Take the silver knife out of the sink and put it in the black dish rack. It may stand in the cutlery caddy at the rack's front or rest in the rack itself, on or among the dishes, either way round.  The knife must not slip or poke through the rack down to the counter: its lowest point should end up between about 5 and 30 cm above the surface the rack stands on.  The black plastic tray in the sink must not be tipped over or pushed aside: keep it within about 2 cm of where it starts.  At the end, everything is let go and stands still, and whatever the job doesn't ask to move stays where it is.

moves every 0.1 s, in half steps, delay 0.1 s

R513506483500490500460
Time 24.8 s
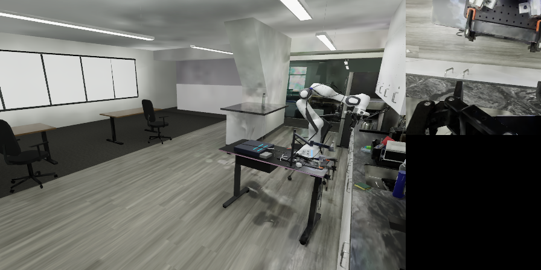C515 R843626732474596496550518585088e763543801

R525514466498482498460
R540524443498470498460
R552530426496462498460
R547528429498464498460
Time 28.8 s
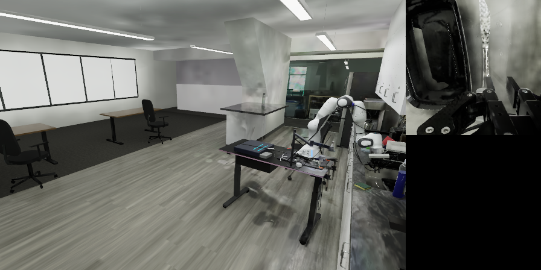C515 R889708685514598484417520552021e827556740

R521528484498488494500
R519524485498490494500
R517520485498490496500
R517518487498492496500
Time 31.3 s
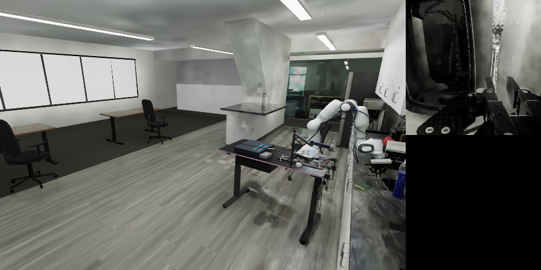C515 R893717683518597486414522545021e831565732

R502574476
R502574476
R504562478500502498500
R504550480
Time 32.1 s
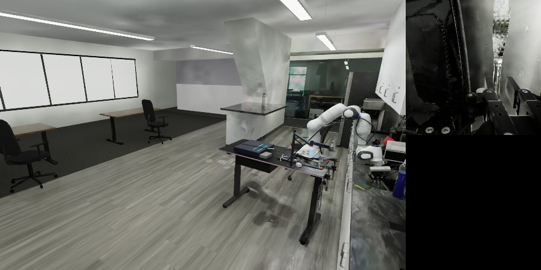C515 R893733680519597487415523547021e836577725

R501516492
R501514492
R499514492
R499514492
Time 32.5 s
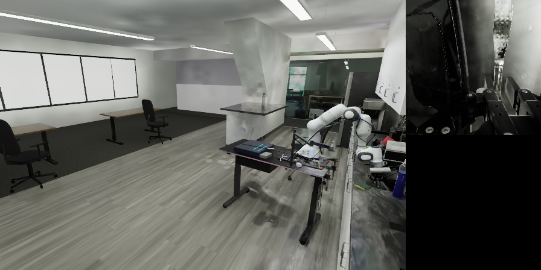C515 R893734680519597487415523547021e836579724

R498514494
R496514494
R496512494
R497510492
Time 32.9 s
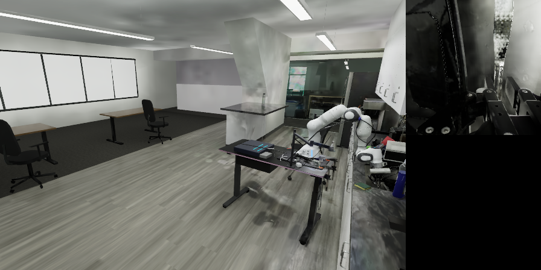C515 R894736680520597487415524547021e837580723

R496510494
R494510494
R494510494
R494510494
R494510494
R494510496
R494510498
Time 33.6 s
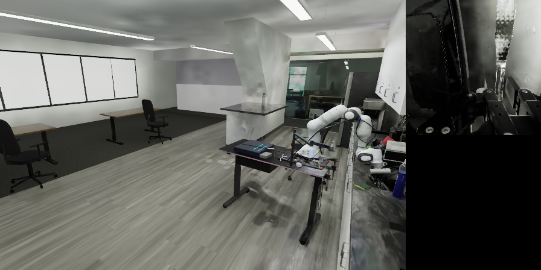C515 R894736679520597486415524547021e837581723

R496510500
R496510502
R496510502
R496510502
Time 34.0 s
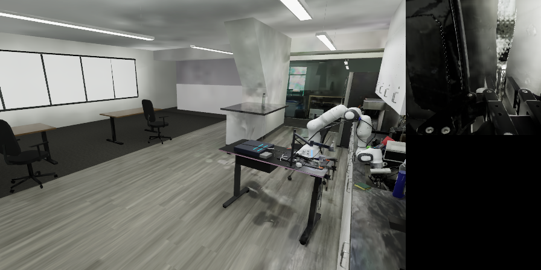C515 R894736679520597486415524546021e837581723

R496510502
R496510502
R492506503502500504500
R490502505506502506500
R483504507509502513500
R477504508513502519500
R469506508516502527500
R457504507520502532500
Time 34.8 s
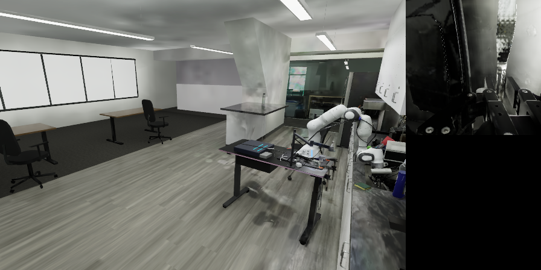C515 R894736679516598487414520546021e837580724

R451504506518504527500
R449502508516504521500
R453502510513502515500
R459502513511502513500
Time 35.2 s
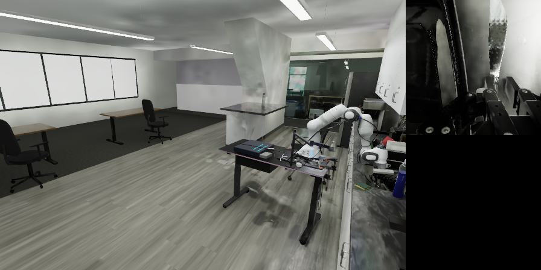C515 R890736678506600492413509548021e836580724

R461502513509500511500
R461502515509500509500
R457502513509500509500
R455502513509500509500
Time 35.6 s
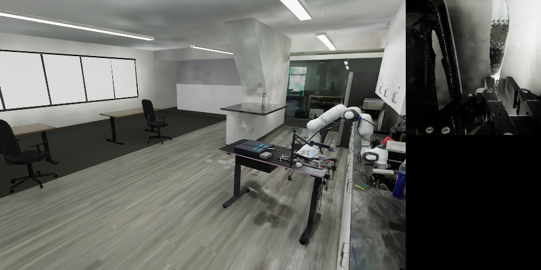C515 R888736677504600493413507548021e836580723

R459502515509500509500
R463502517510500507500
R466502520508500507500
R468502522508498507500
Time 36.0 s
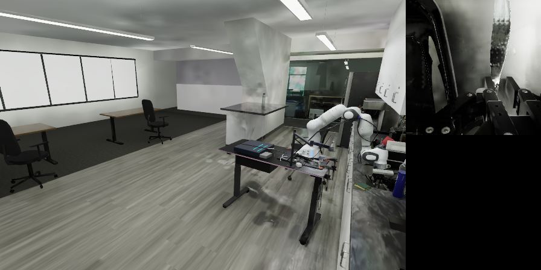C515 R887736676503600494413506549021e835579723

R470502522508498507500
R470502522508498507500
R470502522508500507500
R470502522508500507500
R474500520506500506479
R477500516504502506479
R481500515504502506481
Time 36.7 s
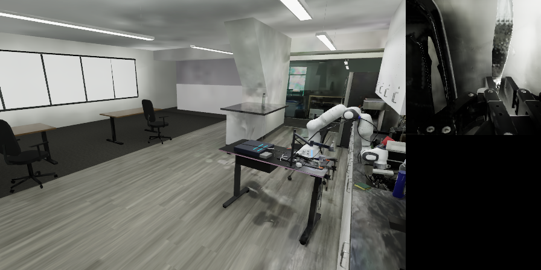C515 R886737676503600494413505548012e835579722

R487500511504502506489
R489500511504502506489
R489500511504502506489
R482486505504502506490
R472472500504502506490
R453466478504504506490
R441462461504504506490
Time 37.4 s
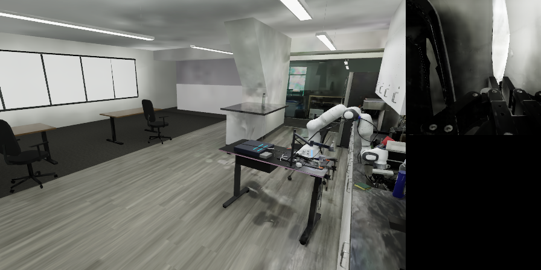C515 R885737676502600494413505549011e834579722

R447460464504502504490
R451466462
R462470469
R470474476506500504490
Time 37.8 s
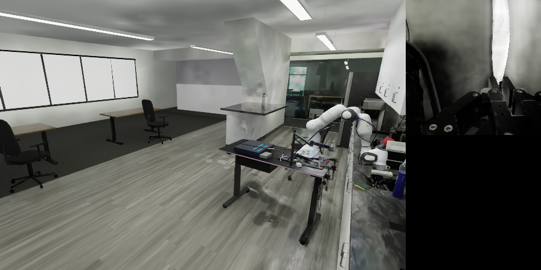C515 R878736669501600493414504550011e831579720

R477478480
R487478489
R494486494
R498492498
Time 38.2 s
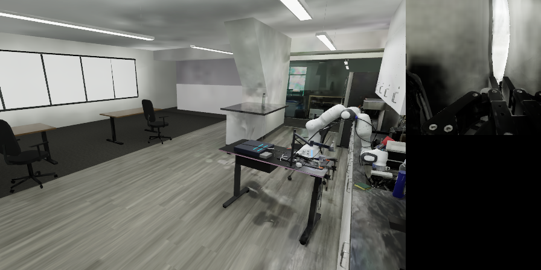C515 R873735664500600494414503551011e828579718

R500496500
R498500500
R500498498
R500500500
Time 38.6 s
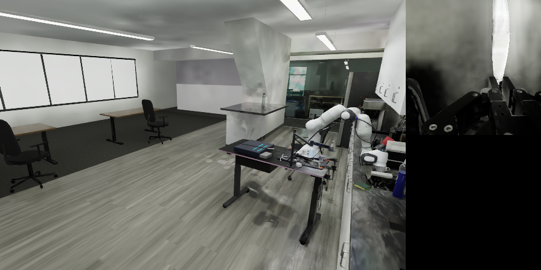C515 R873736663499600494414503551011e828580717

R500504504
R500504506
R499504508
R499504508
R499504508
R499504508
R499504508
R499504508
R499504508
R499502508504500500525
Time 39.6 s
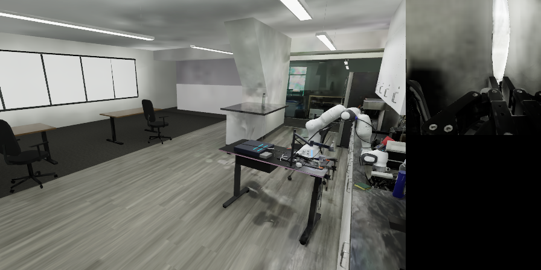C515 R873737663500600494414503551011e828580717

R499502508504500500525
R503488512502500502524
R504476520500500504515
R515466539491500509506
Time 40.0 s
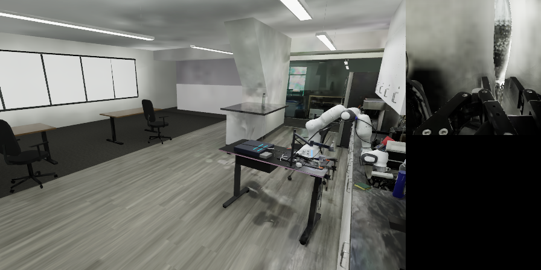C515 R873737662500600493414503550033e829580718

R526456556485502515500
R533458569479502518500
R537460573477504516500
R529462564479504512500
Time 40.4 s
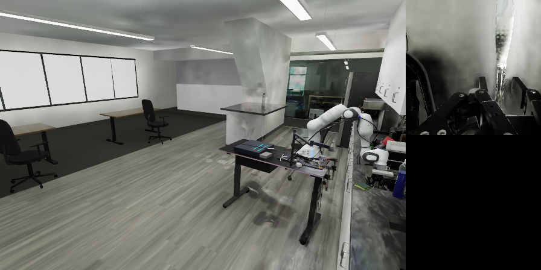C515 R877736668493599487413500548036e836579724

R515464543485504507500
R504472528488506503500
R497478518490506501500
R495484516492506501500
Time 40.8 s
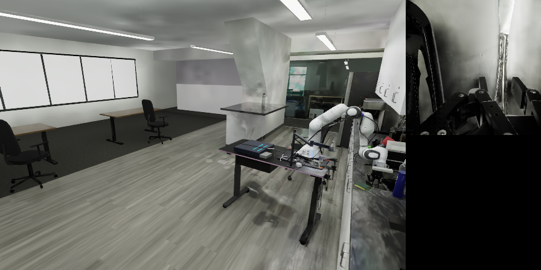C515 R881735675487597479412498548036e846579735

R499486516494506500500
R501492514496506498500
R501496512496504498500
R501496510496504498500
